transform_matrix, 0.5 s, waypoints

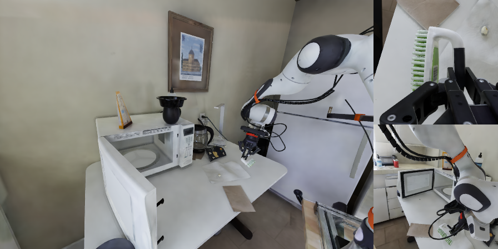R 417 -357 129, 7 47 -88, 100 -6 5, 18. Camera 257 463 553, 58 -76 -29, -79 -61 4
matrix: 0.033 0.997 0.073 0.417 0.879 -0.064 0.472 -0.357 0.475 0.049 -0.879 0.129; gripper: 0.018

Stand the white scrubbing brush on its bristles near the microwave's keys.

matrix: -0.471 0.808 0.354 0.515 0.762 0.170 0.625 -0.193 0.445 0.564 -0.696 0.132; gripper: 0.000
